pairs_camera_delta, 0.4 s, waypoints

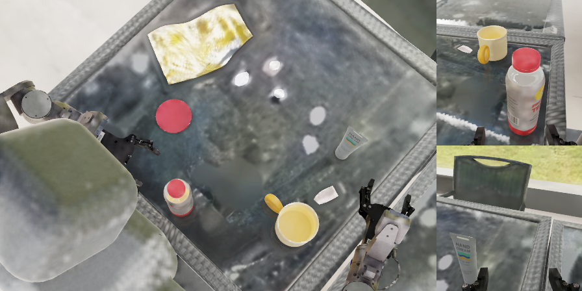R 347 97 1147, 39 -75 53, 91 39 -12, 70. L -158 46 1231, 83 52 20, -46 85 -26, 70. Camera 1322, 0 -30 -96

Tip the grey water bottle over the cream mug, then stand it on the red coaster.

L: position x=-4 y=+13 z=-2 rotation rx=+0.0 ry=+0.6 rz=+2.0
